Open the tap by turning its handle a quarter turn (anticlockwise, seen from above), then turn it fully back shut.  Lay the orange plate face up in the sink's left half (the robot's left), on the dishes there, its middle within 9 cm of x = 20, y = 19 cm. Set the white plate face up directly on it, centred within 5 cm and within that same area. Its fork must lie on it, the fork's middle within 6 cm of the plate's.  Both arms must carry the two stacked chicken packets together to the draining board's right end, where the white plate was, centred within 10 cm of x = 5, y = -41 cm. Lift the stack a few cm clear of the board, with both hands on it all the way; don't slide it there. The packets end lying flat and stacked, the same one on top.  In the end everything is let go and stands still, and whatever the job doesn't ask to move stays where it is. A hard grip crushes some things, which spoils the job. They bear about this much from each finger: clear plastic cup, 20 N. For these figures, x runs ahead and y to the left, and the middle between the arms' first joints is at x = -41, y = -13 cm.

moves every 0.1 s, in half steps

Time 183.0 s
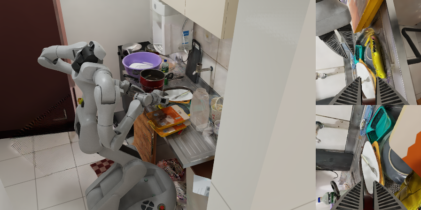C535 R517783685548543577482590461019e429764551 L477783693590543509457590499028e327700688

R486480445510496497500 Le496504490
R483480435510494497500
R487492432507492499500
R493498428506490500500
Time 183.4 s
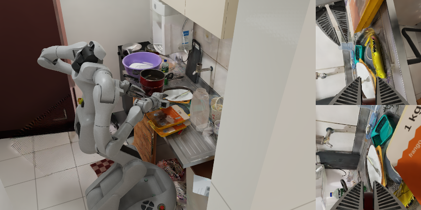C535 R517777672546535582486594468019e427763537 L477783693590543509457590498028e327701687

R495502429506490500500
R498506430504490500500e502478427
R503514430502488501500
R502514432504486502500
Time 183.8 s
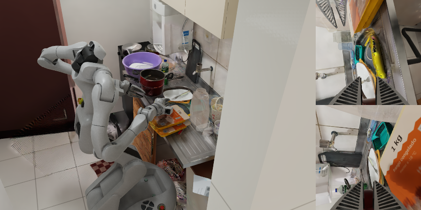C535 R519776658540531586489595471019e429759523 L477783693590543509457590499028e327701687

R499516454502490501500
R500518452500492500500 L502502496498504499508
R508510438504490502500 L504502491499506497508
R510516428504488502500 L507502488499506497505
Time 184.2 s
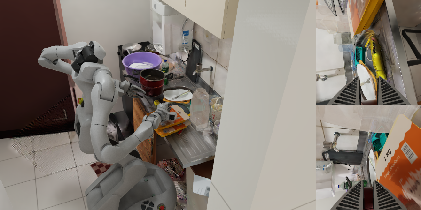C535 R522777647535527590492596474019e433754513 L477783692590543507457590499034e327701688

R503518451501490503500 L506502491
R503516451501492503500 L508502486497506497508
R510508437504490502500e517478470 L512504477496512494508
R512514427504488502500 L513506473499514493505
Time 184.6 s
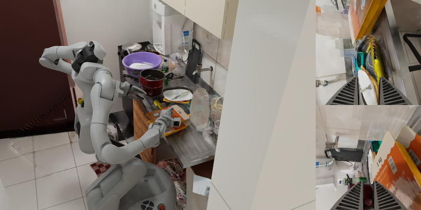C535 R525778635528525593494597476019e437749506 L479784689592540501460592501041e329702690

R504512452502492501500 L509504482500508496500e508510507
R507514451502492501500 L512506475498512495509
R512512438504490502500 L518508466497518492509
R519516428504490502500 L521510459496522490505
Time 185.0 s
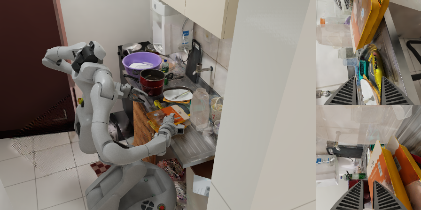C535 R526781624522522595495597478019e442746502 L482786683593536491464593504049e332704694

R512506455504492500500 L513506473499514493500
R514514454503492499500 L516506472498516495508
R517518442503490499500 L521508459497522492508
R521524433503490499500 L524510456496524488505
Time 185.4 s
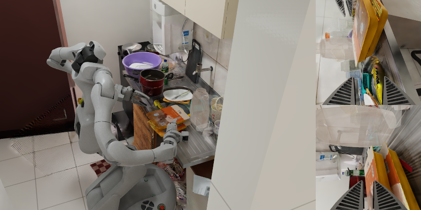C535 R529784613516519597497598481019e448744501 L485788675593530477470595506055e338708700

R513516462502494501500 L516504476497514492500
R510522470502496501500 L517504474499516493507
R508530464503494499500 L520506461497520490507
R512530464503494499500 L523506464497520490500
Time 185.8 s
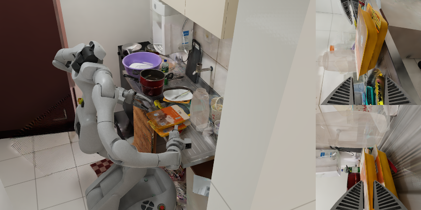C535 R530789605512518598498598482019e454744502 L488790668591525465476597507061e345713705

R513516479 L518502482500514494500
R511514485500498500500 L515502485500512494500
R503520486e522492500 L512502477499512493500
R505520487502498501500 L514502482499510493500
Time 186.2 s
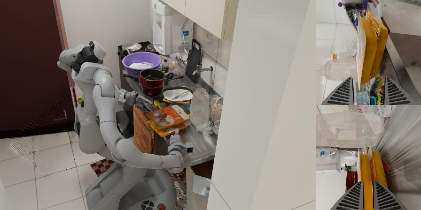C535 R531793602510517598498599484019e457744503 L490791663588520457481598508061e351716708

R509516489 L512500486500508496500
R512510492 L511498489500508496500
R506510496 L506500490500508496500
R504510500501498498500 L507500494501506498500
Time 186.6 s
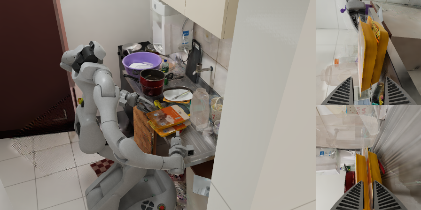C535 R532796600509516598498599484019e459744504 L492791661586518453484598508061e354719710

R502510501e512494498 L507500492501504498500
R506508502e508494497 L506502490499504497500
R510502497 L505500493
R507500499 L503498497499502497500
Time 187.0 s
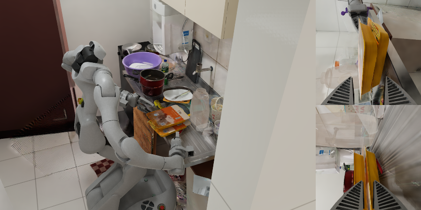C535 R532797600509516598499599484019e461744504 L493792659585517451485599508061e356720711

R504502500
hold
hold
hold
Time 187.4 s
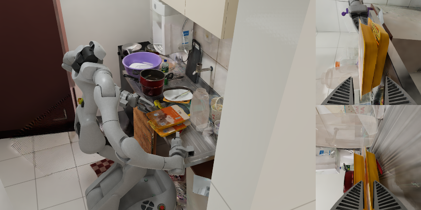C535 R532797600509516598499599484019e461744504 L493792659585516450486599508061e357720711

hold
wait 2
R498502504 L506500496
R500502506 L511502494
R500504515 L524504488
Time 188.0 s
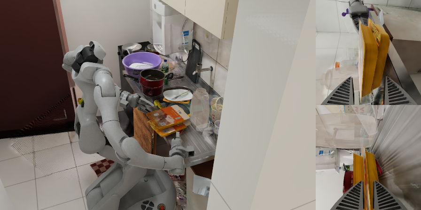C535 R532798601509516598499599484019e461744505 L494792657585516450485599508061e358722710

R501504524 L535504484
R502502531499500502500 L546504482
R504500532 L550502484502500501500
R499498523 L536498495
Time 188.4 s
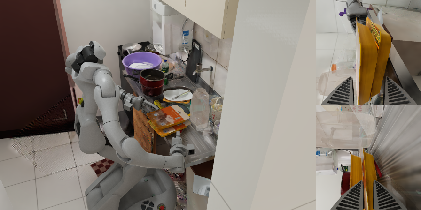C535 R533799606509517598499598483019e462746507 L501794653584518449484598509061e361727710

R499498523 L530494495
R500500526 L527500487
R500498526 L527500492
R501498524 L526500495
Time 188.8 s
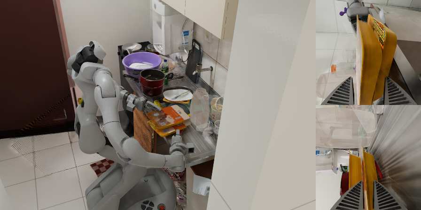C535 R533800610509517598498598483019e462747509 L506794650584517449484598508061e364731709

R501498520 L520502498
R501496518 L518502499
R502496516 L515502500
R501498513 L512500503
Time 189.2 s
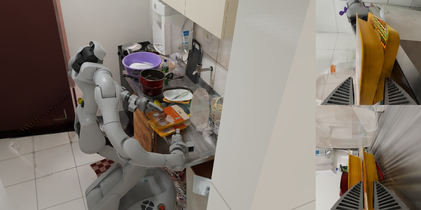C535 R533800612509517598498599483019e462748510 L508795649584517449485598508061e365733708

R502498512 L510500502
R501498513 L511502500
R502498512 L511502500
R501496509 L508502501
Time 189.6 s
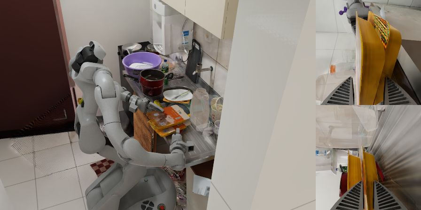C535 R533801614509517598498599483019e462749511 L510795648584517449485598508061e366734708

R500496506 L506500502
R500496506 L505500504
R500498504 L503500503
R500498504502502501494 L503500503500498500494
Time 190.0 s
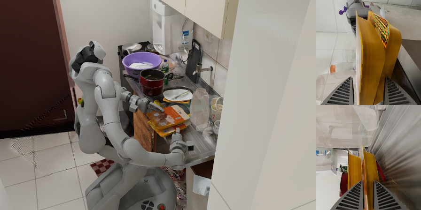C535 R533800615509517598498599483018e462749511 L510795648584517449485598508060e366734708

R501498503502502501494 L503500503500498500494
R498500499499500502490 L501500503500500500488
R499500497500500500492 L500498500498500499488
R499500497500500500494 L500498500498500499488
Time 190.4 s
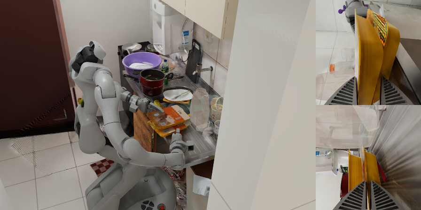C535 R533800615509516598498599484007e462749511 L510795649585518450484598508045e366734708

R499500497500500500495 L501496498500500500488
R498500499500500500495 L501496498500500500488
R498500499500500500495 L499498497498500499488
R497500501500500500504 L499498497498500499488
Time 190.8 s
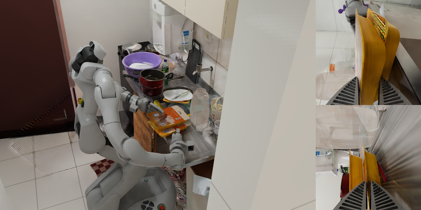C535 R534800615509516598498599484006e462749511 L510795649585518450484598508039e366734708

L501498498500500500488
L501496498500500500488
L501496498500500500494
L499496497498500499494
